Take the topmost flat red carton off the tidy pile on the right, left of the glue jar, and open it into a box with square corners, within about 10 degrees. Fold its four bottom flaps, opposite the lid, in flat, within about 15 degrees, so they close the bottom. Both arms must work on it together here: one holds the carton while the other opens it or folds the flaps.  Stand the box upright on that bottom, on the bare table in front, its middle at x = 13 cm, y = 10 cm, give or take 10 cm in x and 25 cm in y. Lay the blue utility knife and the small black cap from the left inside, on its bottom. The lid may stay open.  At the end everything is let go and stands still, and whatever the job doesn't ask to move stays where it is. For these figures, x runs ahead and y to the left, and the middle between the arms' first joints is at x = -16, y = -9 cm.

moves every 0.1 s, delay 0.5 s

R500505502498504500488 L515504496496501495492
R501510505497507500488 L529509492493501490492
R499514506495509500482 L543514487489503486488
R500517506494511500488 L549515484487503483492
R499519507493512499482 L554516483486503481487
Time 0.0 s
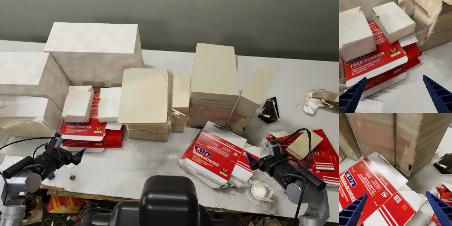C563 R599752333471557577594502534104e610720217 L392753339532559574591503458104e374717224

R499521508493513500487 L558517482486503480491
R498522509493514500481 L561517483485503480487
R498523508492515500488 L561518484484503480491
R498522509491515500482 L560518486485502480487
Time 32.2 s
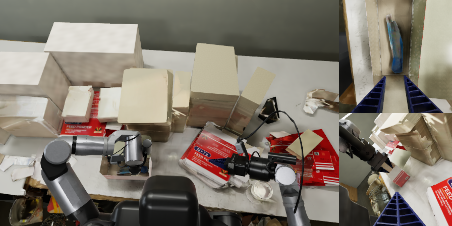C563 R542741317410530531543565563000e613731235 L459777320488599500500500600035e404685304

L451499472496532489507
L449499474498531492505
L445504476502530495500
L443509477505529497500
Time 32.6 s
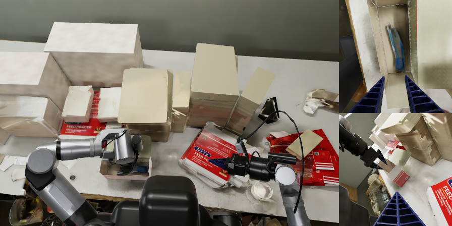C563 R542741317410530531543565563000e613731235 L450773316496600498522503597041e393684294

L441514479507528498500
L441516482507527499500
L444517488508523500500
L447518496509520501500
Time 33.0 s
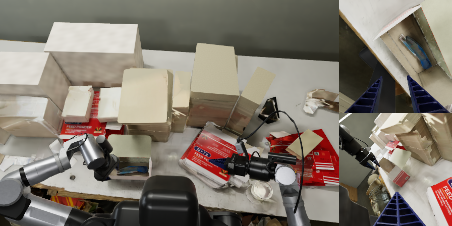C563 R542741317410530531543565563000e613731235 L426774304506600495570499571047e376687266

L447521504511519504500
L447523510513518506500
L451524513514516507500
L453524514515514507500e501511483
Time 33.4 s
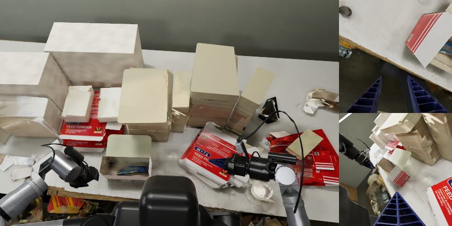C563 R542741317410530531543565563000e613731235 L405779299508600503591492540047e373689245

L462520511512511505500e500511487
L470516510510508504500
L483508506505504503500
L494502501
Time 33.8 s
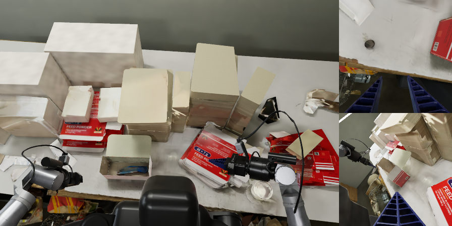C563 R542741317410530531543565563000e613731235 L381790304503597523600495508047e374691233

L499499502
L499499502
L499499502
L498499501
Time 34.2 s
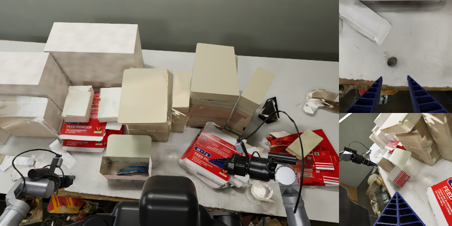C563 R542741317410530531543565563000e613731235 L372795307501594534600500497047e374693229

L498499501
hold
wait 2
L501510503
L501519506
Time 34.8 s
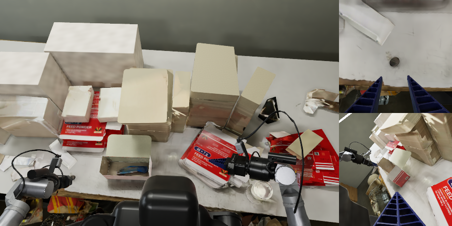C563 R542741317410530531543565563000e613731235 L371795307501594534600500497047e374693230

L501525506
L500525507
L500521505
L500516503
L500511502
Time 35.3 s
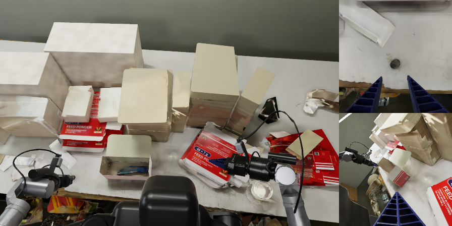C563 R542741317410530531543565563000e613731235 L372798309501594534600500497047e373694233

L500508502
L500505501500500500463
L500503500500500500463
L499502499500500500477
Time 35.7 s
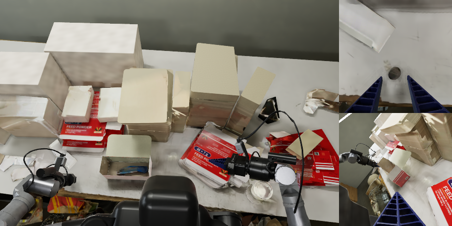C563 R542741317410530531543565563000e613731235 L372807311501594534600500497047e371694241

L499501499500500500492
L500501498500500500492
L500501498500500500492
L501501498
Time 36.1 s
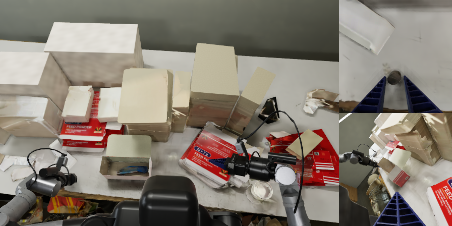C563 R542741317410530531543565563000e613731235 L372809312501594534600500497020e371694245

hold
hold
hold
L500497498
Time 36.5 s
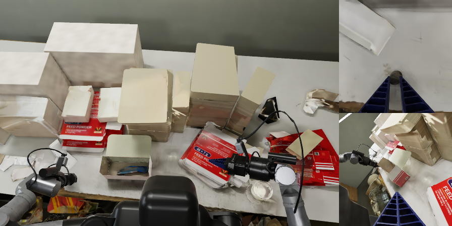C563 R542741317410530531543565563000e613731235 L372809312501594534600500497020e371694245

L500493497
L499483497
L500476497
L500468497
L500463497
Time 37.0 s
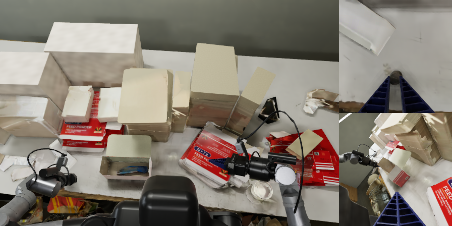C563 R542741317410530531543565563000e613731235 L372808311501594534600500497020e371694242

L511458502497501499490
L522455506493502497490
L538451511489503497490
L548451512486503497490
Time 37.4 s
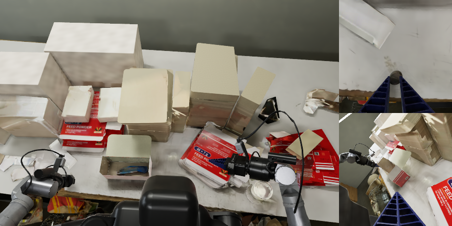C563 R542741317410530531543565563000e613731235 L372798308501594533600500497019e372693235

L555455512487504498490
L553460509489503501490
L557466507490503502490
L561470506491503502490
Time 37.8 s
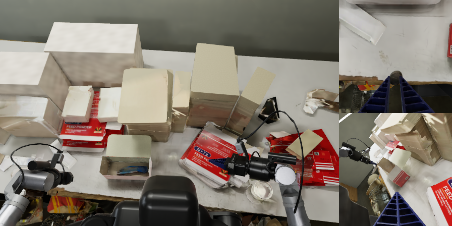C563 R542741317410530531543565563000e613731235 L381783308505598521600495498019e373692236

L556485508497503503490
L550497512503502504490
L545516518510501507490
L544528525516501511490
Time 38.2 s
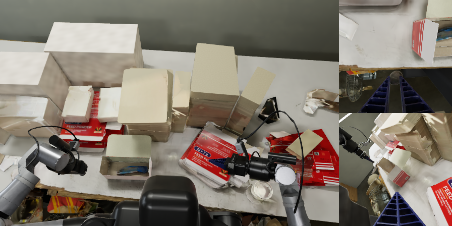C563 R542741317410530531543565563000e613731235 L404767310506600501600494496019e373688254

L536530519514502511490
L529526515512502509490
L515515508506501505490
L506504500
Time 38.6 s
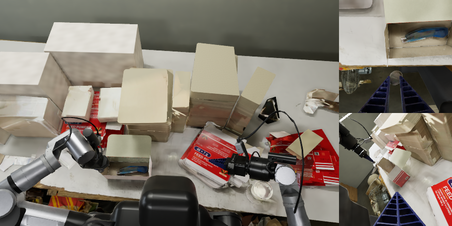C563 R542741317410530531543565563000e613731235 L425767315499600504600501497019e379685274

hold
L501499502
L501499502
L500499502
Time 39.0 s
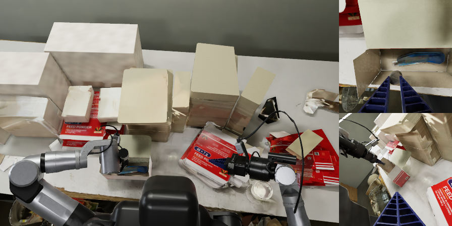C563 R542741317410530531543565563000e613731235 L437777322487597521599514497019e388685290

L500499502
L500499502
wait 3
L499510503
L497521505
L496533503
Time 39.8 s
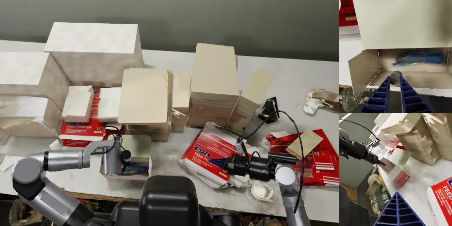C563 R542741317410530531543565563000e613731235 L437777322487597521599515497019e389686293

L495538504
L494540503
L494540503
L495533502
L495527502
L497520502
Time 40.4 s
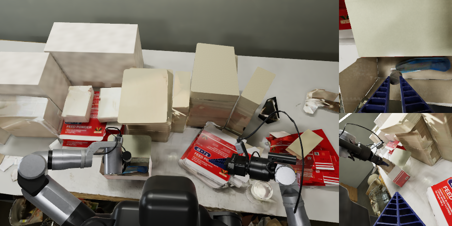C563 R542741317410530531543565563000e613731235 L436788325487597522599514496019e390690295

L498515500
L499510499
L499507499
L500505499500499499516
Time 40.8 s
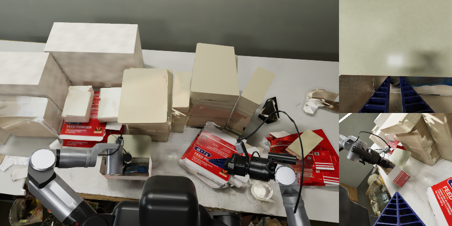C563 R542741317410530531543565563000e613731235 L434801328487597522599514496019e391696299

L500503499500500499516
L499502498499500500512
L500502498
L500502498
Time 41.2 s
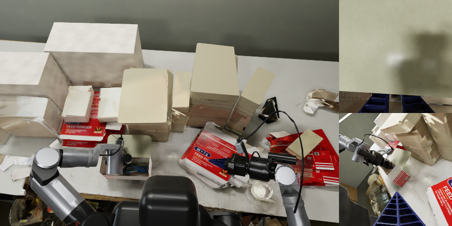C563 R542741317410530531543565563000e613731235 L433805328487597521599514497021e392698300

L500501498
L500501498
hold
hold
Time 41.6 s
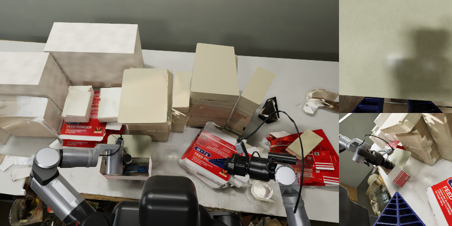C563 R542741317410530531543565563000e613731235 L433806328487597521599514497034e392699300

hold
L501494498
L502489497
L503476497
L505467496
L507458495
L508453494
L509449493
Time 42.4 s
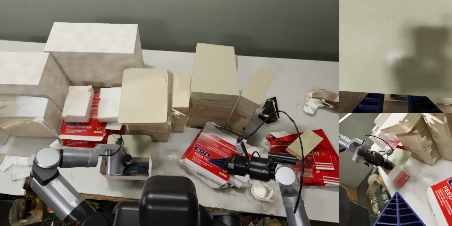C563 R542741317410530531543565563000e613731235 L433803326486597520599514497034e391696299

L509448493
L502452495502501500506
L496456496502501500506
L494464496502500499509
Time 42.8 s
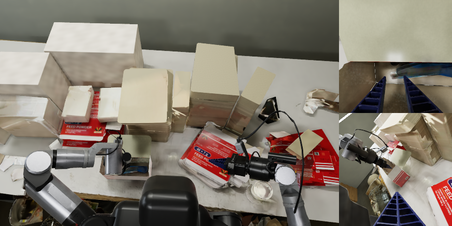C563 R542741317410530531543565563000e613731235 L435789323486597519599514498034e389690295

L494471498502500499506
L496484500
L499494502
L500498502
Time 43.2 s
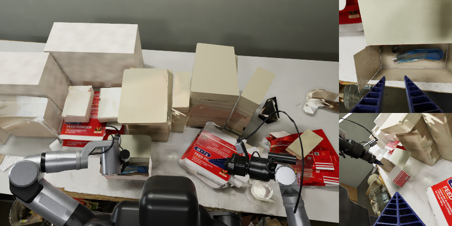C563 R542741317410530531543565563000e613731235 L435768319486597520599514497041e387682287

L500498501
L500498501
L500498502
hold
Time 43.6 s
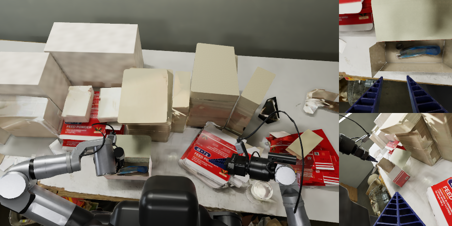C563 R542741317410530531543565563000e613731235 L434763318487597521599514497045e385681283

hold
hold
hold
hold
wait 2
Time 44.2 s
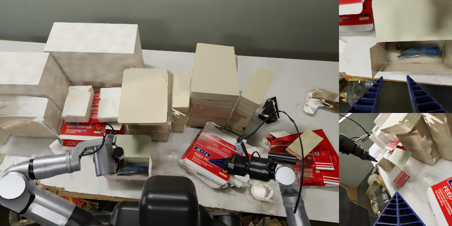C563 R542741317410530531543565563000e613731235 L434762318487597521599514497045e385681283

hold
hold
hold
hold
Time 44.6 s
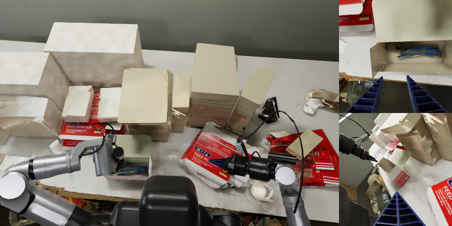C563 R542741317410530531543565563000e613731235 L434762319487597521599514497045e385681283

hold
hold
hold
hold
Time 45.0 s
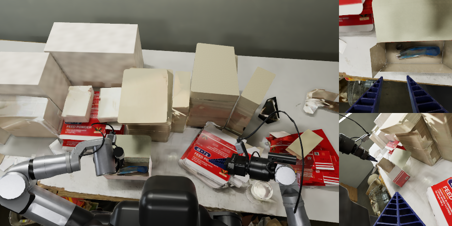C563 R542741317410530531543565563000e613731235 L434762319487597521599514497045e385681283

done
